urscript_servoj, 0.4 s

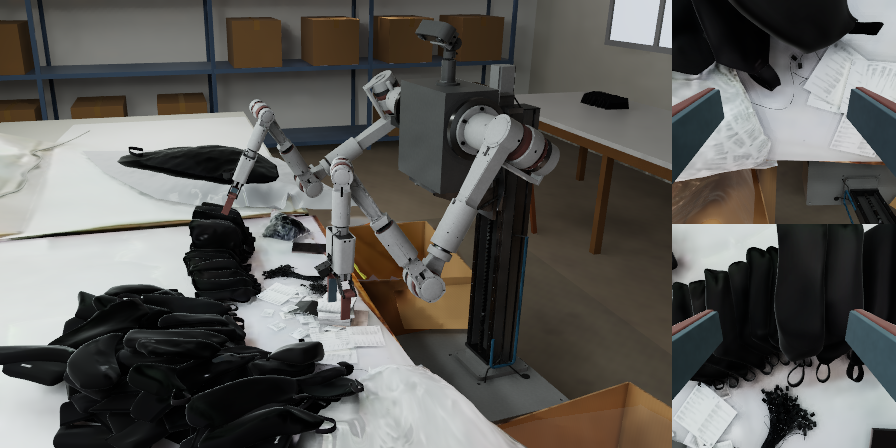R joints 147 -86 -104 -91 4 123 29, 591 -275 218, 40 -13 -91, -32 -95 0, 78. L joints -120 -88 102 -115 -13 142 -19, 472 397 177, 2 -1 -100, -1 -100 1, 78. Camera 946 1676 884, -32 -88 -34, -94 34 0
servoj([2.5642, -1.5032, -1.8123, -1.5826, 0.0666, 2.1548, 0.5027]) # right
rq_move(0) # right
servoj([-2.0955, -1.5336, 1.7753, -2.0103, -0.2338, 2.4822, -0.3383]) # left
rq_move(0) # left

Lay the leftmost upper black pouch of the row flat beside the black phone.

servoj([2.5320, -1.4821, -1.8088, -1.5553, 0.0798, 2.0892, 0.4882]) # right
